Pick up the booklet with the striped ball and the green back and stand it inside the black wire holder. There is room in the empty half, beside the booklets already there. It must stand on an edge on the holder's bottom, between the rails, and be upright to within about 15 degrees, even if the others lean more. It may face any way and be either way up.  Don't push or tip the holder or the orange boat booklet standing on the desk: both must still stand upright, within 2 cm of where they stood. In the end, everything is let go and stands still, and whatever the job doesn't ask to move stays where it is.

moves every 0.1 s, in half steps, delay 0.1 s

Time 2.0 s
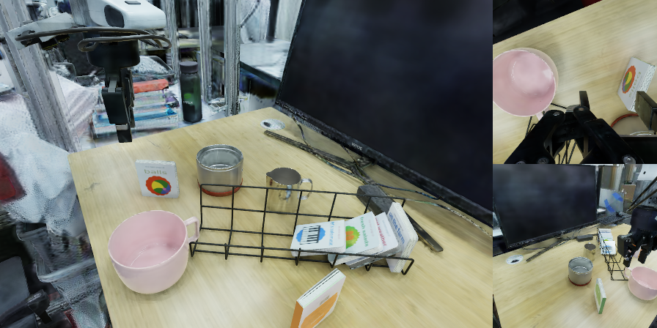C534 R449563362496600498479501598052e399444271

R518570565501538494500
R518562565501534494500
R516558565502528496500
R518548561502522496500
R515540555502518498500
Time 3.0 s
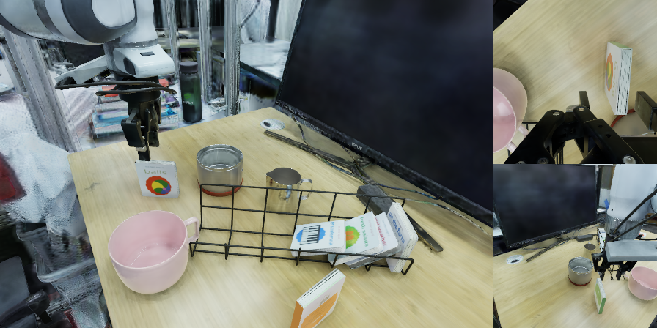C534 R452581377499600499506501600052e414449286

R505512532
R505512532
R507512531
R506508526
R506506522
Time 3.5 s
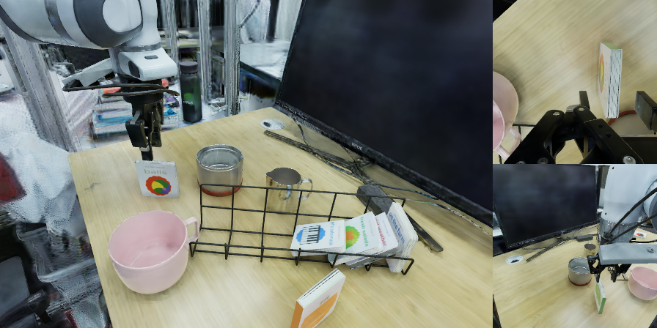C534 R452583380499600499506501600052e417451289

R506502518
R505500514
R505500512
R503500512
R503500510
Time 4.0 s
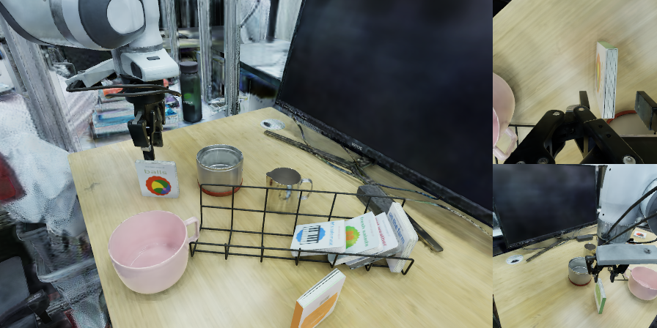C534 R452583381499600499506501600052e418451290

R503502508
R502502504
hold
hold
hold
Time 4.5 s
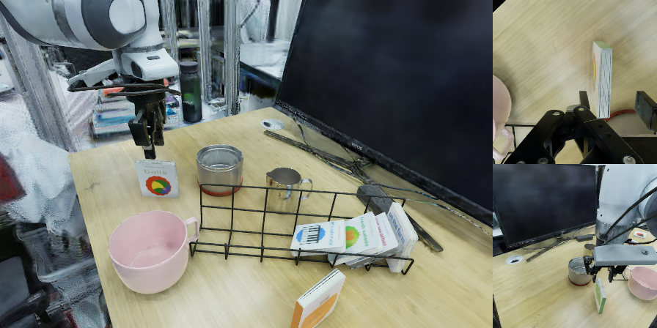C534 R452583382499600500507500600052e419452291

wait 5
R496514498
R494530499500496500500
R494548497
R493558495500496500500
R493560495
R495548494
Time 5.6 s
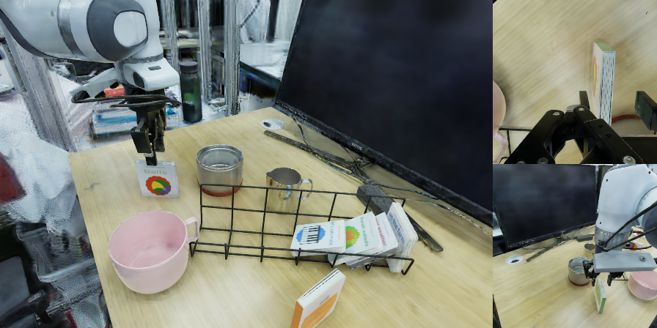C534 R452589383500600500504500600052e420453293

R496540496
R498530496
R498524496
R498522496
R498520496
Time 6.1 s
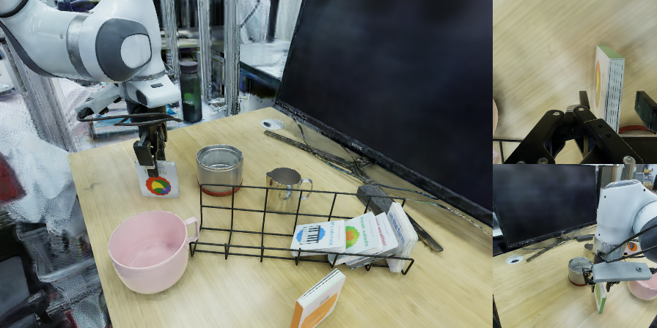C534 R452596383500600500504500600052e423456297

R498520496
R498520496
R498514496
R498510496
R498506496
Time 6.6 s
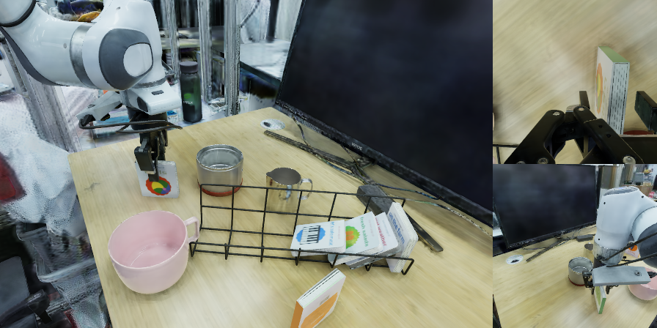C534 R452599382500600500504500600052e424457298

R498502496
R498502496500500500460
R498502496500500500460
R500502496500500500460
R500502496500500500460
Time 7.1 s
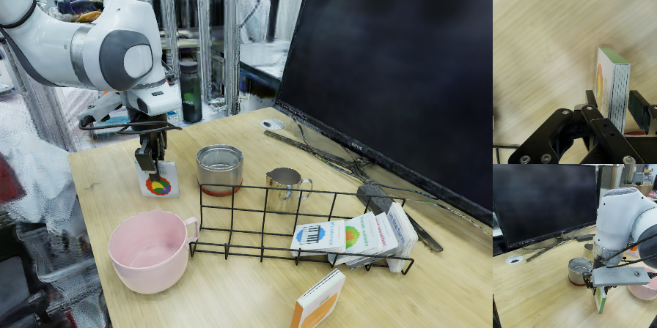C534 R452599383500600500504500600029e425457298

R500502496500500500470
R500500496500500500480
R500500498500500500485
R500500498500500500485
R500500498500500500485
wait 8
R500480498
R500462498
R500426498
R498394496
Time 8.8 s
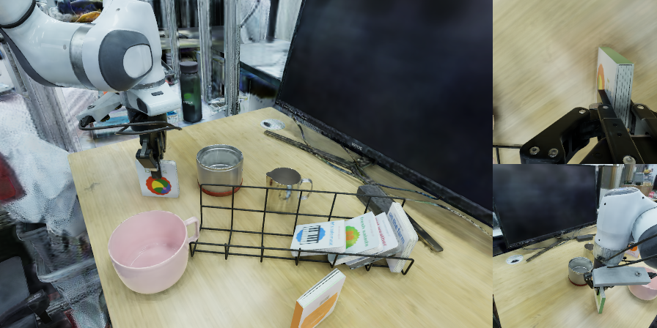C534 R452598383501600501504499600015e423456296

R497360492
R495338488
R512336475
R529342463
R546378450498498504490
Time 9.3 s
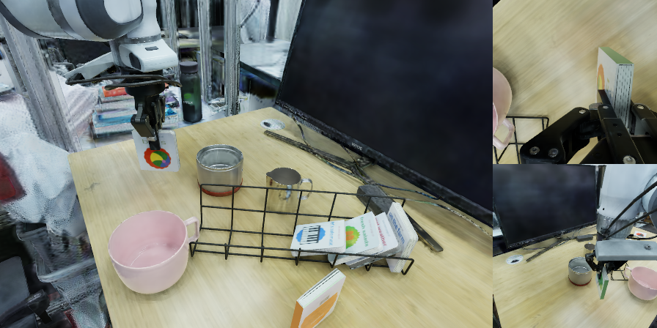C534 R455574381502600501506499600015e415450287

R557414442499498506490
R559444440497498508490
R561468438497496508490
R561480438497496508490
R557484440499496508490
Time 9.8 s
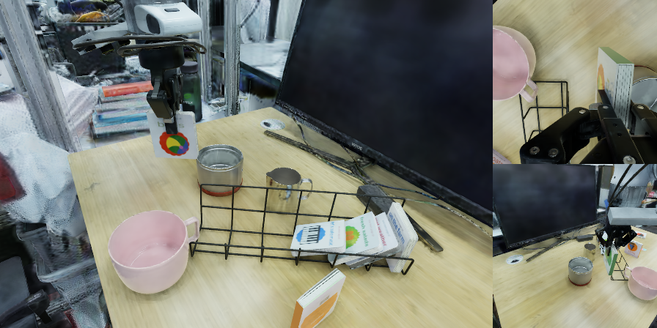C534 R469565371503600500507500600015e411446280

R557482440499496508490
R559480440499496508490
R557480442501496506490
R559480442501496508490
R559480442501496508490
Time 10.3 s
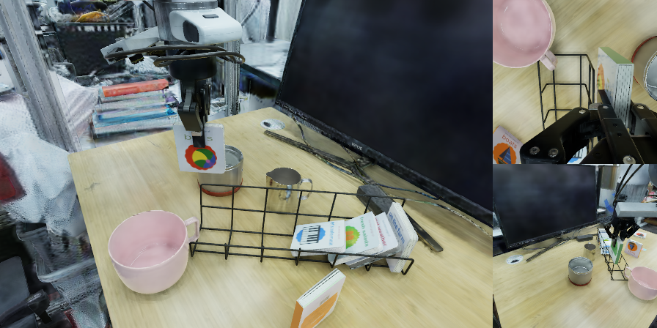C534 R484565360503600499508500600015e413446278

R559480444501496508490
R559488446501496508490
R560496450501496508490
R560502454501496508490
R551518467503496508490
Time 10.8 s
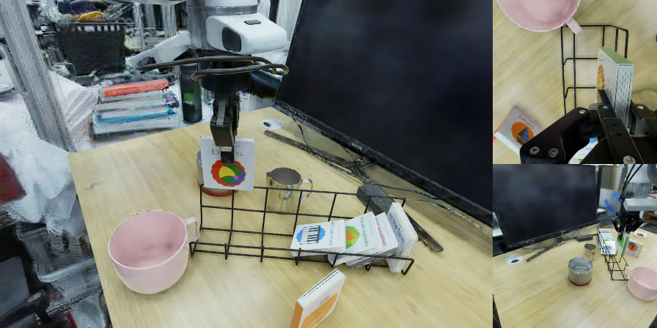C534 R495565348503600499509501600015e416447276

R543530482503496506490
R534534495503496506490
R528534503505494506490
R523524508504494504490
R519518510504494504490
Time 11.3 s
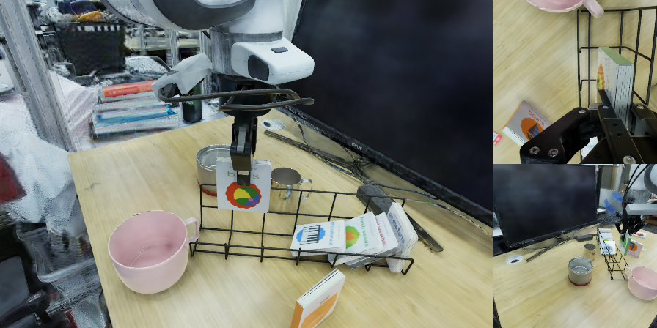C534 R501571342501600498510502599015e420448277

R515514513504494504490
R513512513504494504490
R513512513504494502490
R511514513504496502490
R511514511502496502490
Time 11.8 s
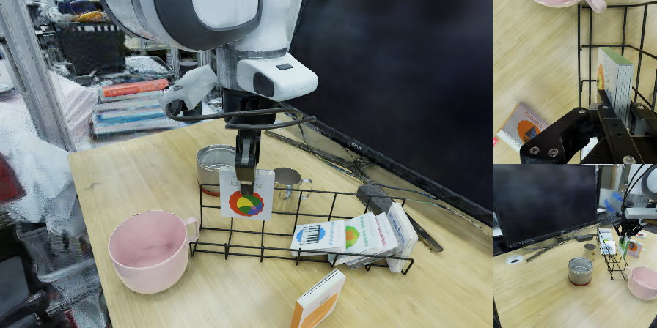C534 R503576342501600499509501600015e423449279

R509510511
R509504509
R509500509
R511496509
R511494509
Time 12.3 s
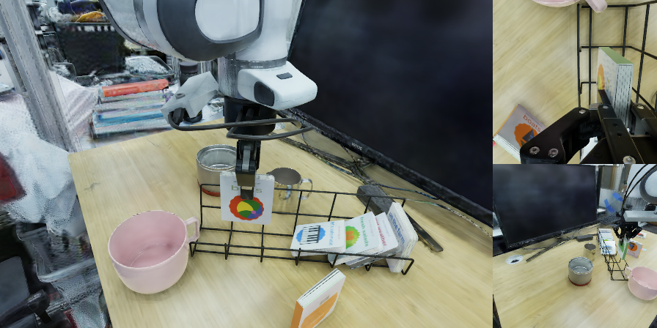C534 R503578342500600499510501600015e424449279

R511494509
R509494509
R509496509
R505498508
R500500504
hold
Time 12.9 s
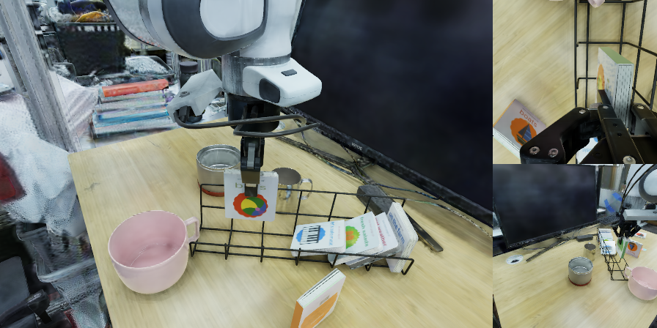C534 R505577343501600499507501600015e424450280

R494500501
R494498501
R494498501
R494498501
R496498498
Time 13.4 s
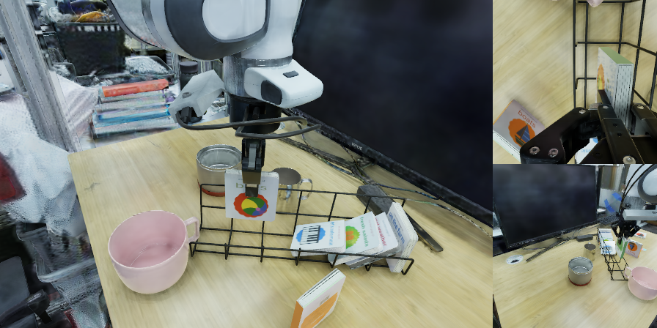C534 R505577343501600500508500600015e425450280

R496498498
hold
hold
hold
hold
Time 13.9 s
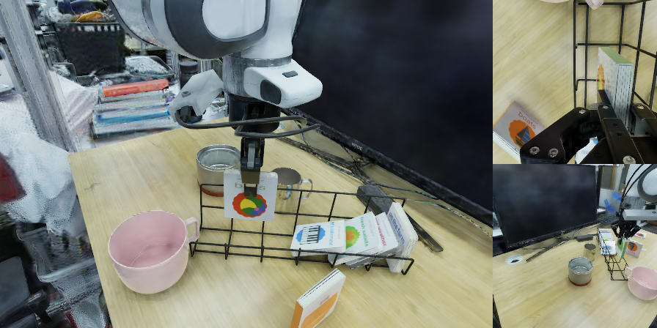C534 R504577343500600499508501600015e425450280

R498514500
R498530500
R496556500
R498576502
R500570504
R502568504
R504560504504502496490
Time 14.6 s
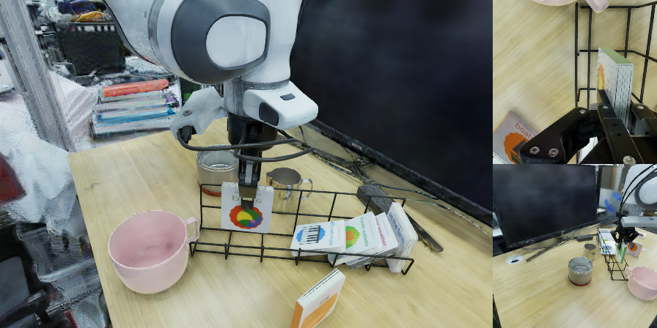C534 R503586343497600499508502600015e429452283

R506552503503502494490
R506546503503502494490
R506536501501502494490
R506532499501502494490
R506528499501502494490
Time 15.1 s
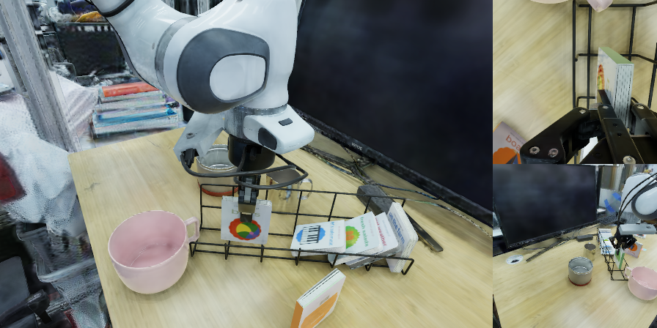C534 R503593343496600499508501600015e433455285

R506528501501502492490
R508530501501502492490
R508530499501502492490
R506526499501502492490
R506520497501502492490
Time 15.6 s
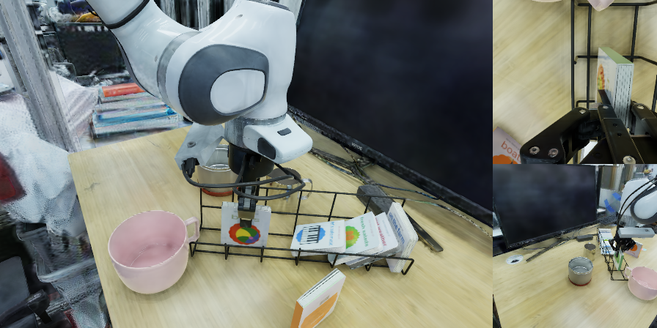C534 R503597343496600500508501600015e435456286

R506514497499502492490
R506510497499500492490
R506510497499500492490
R506510497499500492490
R504508498499502494490
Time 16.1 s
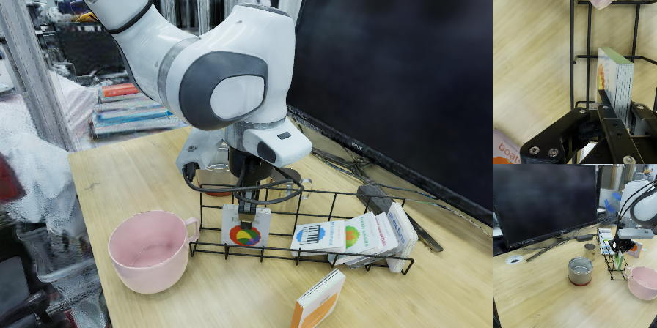C534 R503598343498600500507500600015e435456286

R502506498
R500504498
R500504498500500498522
R500504498500500498522
R500504498500500498522
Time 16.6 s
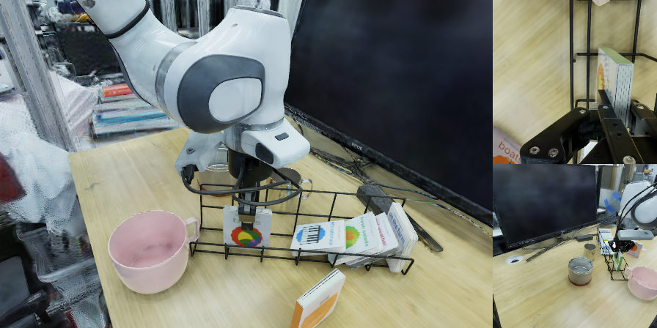C534 R504598343499600500508500600018e435457287

R500502498500500500514
hold
hold
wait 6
R500484502
R500470502
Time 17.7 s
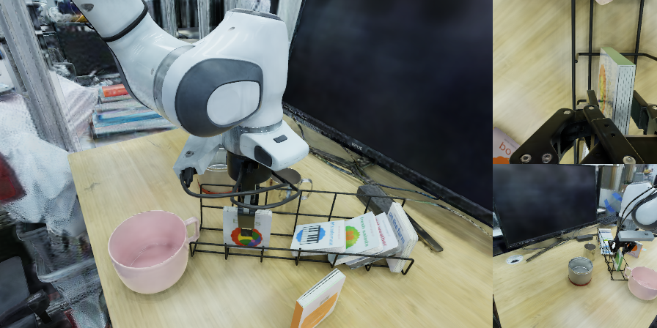C534 R504599343500600500508500600037e435456287

R498444500
R494420497
R489394495
R485380493
R483382494
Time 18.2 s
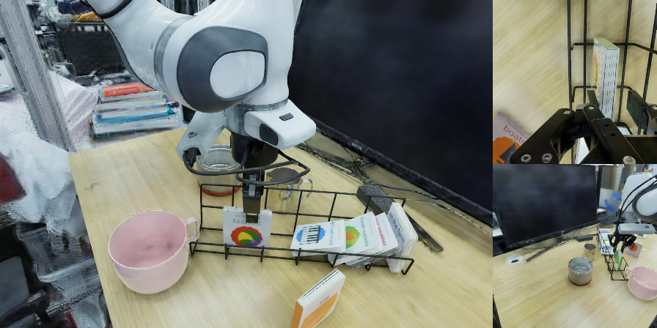C534 R506587344502600500509500600037e431453284

R481392492
R479428494
R479460494501498506500
R479484494501498506500
R482496496499498508500
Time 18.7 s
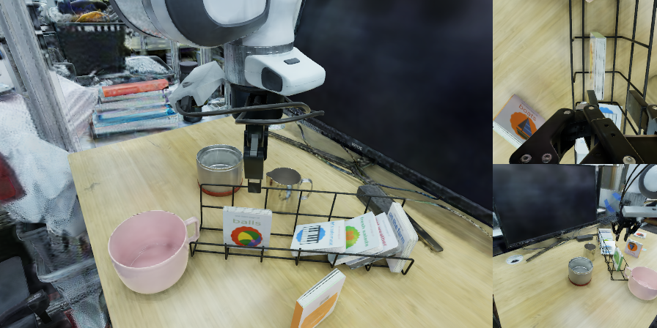C534 R506573344503600500510500600037e424449279

R481500494499496508500
R482498496501496506500
R486496497
R492496497
R493496495
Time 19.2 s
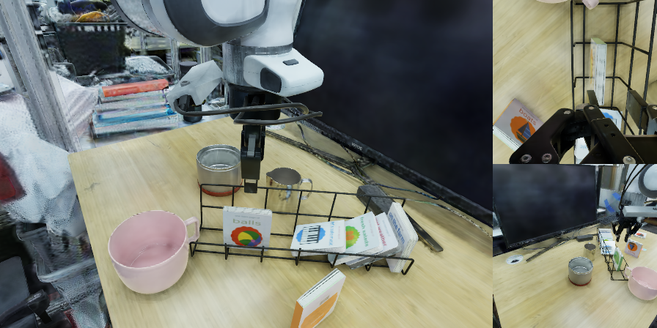C534 R504574344500600500508500600037e423449279

R497496494
R497498494
R498498496
hold
hold
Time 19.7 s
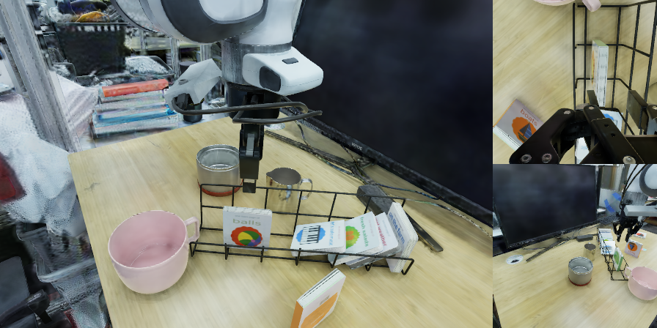C534 R504573343500600500508500600037e423449279

hold
hold
hold
hold
hold
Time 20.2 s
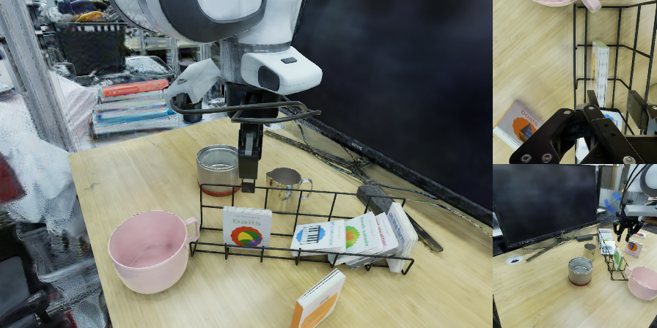C534 R503573343500600500508500600037e422449279

hold
hold
hold
hold
hold
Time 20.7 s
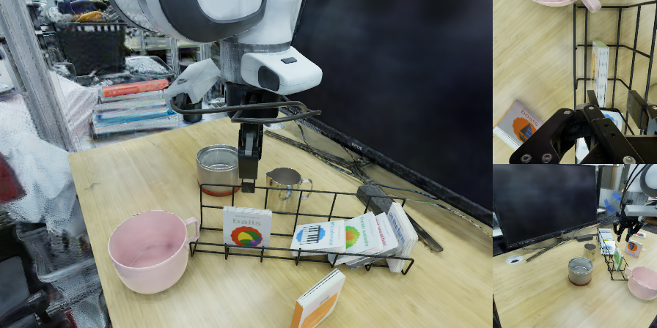C534 R503573343500600500508500600037e422449279

hold
hold
hold
hold
hold
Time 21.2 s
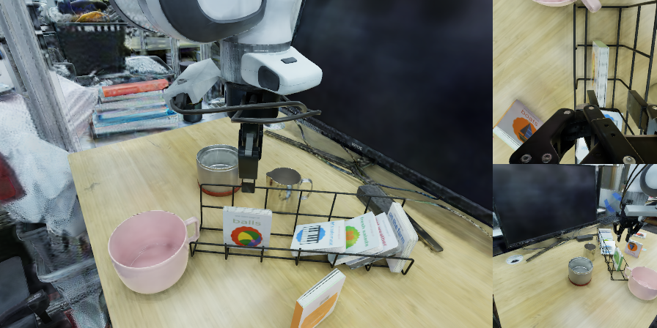C534 R503573343500600500508500600037e422449279

done
